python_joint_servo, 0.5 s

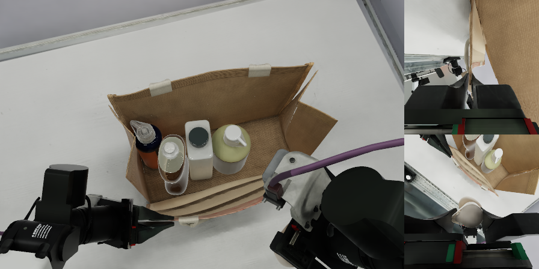R joints 44 70 89 -77 1 1, 177 -139 292, 39 37 -84, 68 -73 0, 62. L joints -21 93 57 -32 42 -96, 263 52 130, 0 -73 -69, 92 -27 29, 5. Camera 163 4 818, 33 -8 -94, -25 -97 -1
right.servo_j([0.765, 1.213, 1.557, -1.341, 0.016, 0.011])
right.gripper.move(0.062)
left.servo_j([-0.368, 1.630, 0.988, -0.557, 0.733, -1.672])
left.gripper.move(0.005)

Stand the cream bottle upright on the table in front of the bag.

right.servo_j([0.779, 1.113, 1.275, -1.087, -0.282, -0.361])
right.gripper.move(0.021)
left.servo_j([-0.371, 1.666, 0.975, -0.529, 0.661, -1.702])
left.gripper.move(0.001)
